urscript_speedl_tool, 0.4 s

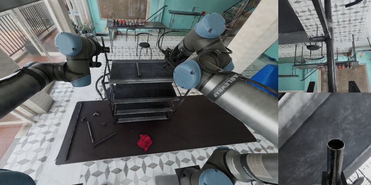R 201 329 534, -11 81 58, -76 -45 48, 15. L -211 308 606, 5 50 86, -100 0 6, 46. Camera 952, 5 76 65, 100 -6 0

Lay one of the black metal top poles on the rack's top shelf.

speedl(in_tool([0.064, 0.087, 0.091, 0.14, 0.15, -1.42]), a=5) # right
rq_move(254) # right
speedl(in_tool([0.000, -0.001, 0.080, 0.00, 0.01, 0.00]), a=5) # left
rq_move(121) # left
